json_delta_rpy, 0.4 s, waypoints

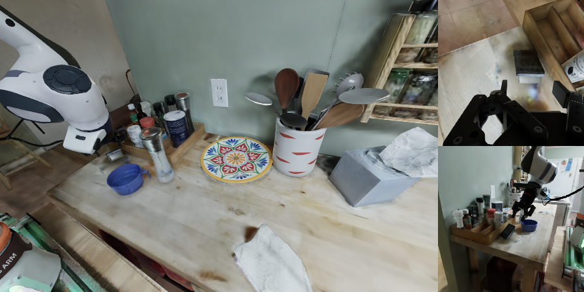R 343 122 99, 22 54 -81, 93 -35 1, 70. Camera 104 -494 448, 68 43 -59, 48 -87 -8

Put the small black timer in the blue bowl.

{"arm": {"position": {"x": 17.0, "y": 28.2, "z": -47.6}, "rotation": {"roll": -0.7, "pitch": 1.0, "yaw": 1.1}}}
